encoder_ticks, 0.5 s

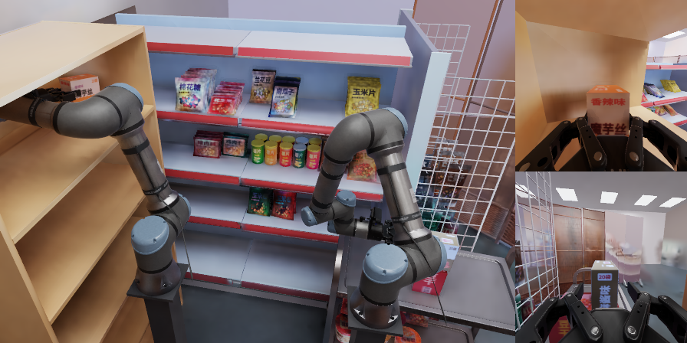R joints -56 -130 -126 -105 40 179, 353 -532 255, -10 -99 1, -99 10 2, 87. L joints -4 -107 -68 -164 15 158, 429 813 732, 94 -32 -10, -33 -95 1, 67. Camera -843 -132 1272, 83 14 -54, 17 -99 0
1412,571,619,856,2500,4086,87,1998,831,1276,185,2224,3850,67

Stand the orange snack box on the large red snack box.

1412,571,619,856,2500,4086,88,2005,865,1229,121,2234,3924,26
